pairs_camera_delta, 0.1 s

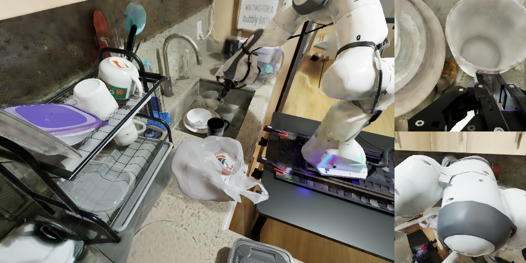R 143 -211 1241, -41 55 73, 36 -63 69, 17. Camera 797, 0 -73 -69

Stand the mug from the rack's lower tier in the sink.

position x=+1 y=+7 z=+12 rotation rx=+2.5 ry=-2.6 rz=+4.1 grip=-17
